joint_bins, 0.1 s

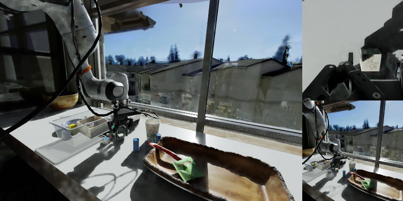R joints 11 35 -4 -114 3 150 -60, 597 73 25, 0 -1 -100, -90 43 0, 58. Camera 89 -414 389, 84 49 -22, 51 -86 2

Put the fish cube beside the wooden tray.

128 128 128 128 127 128 128 157
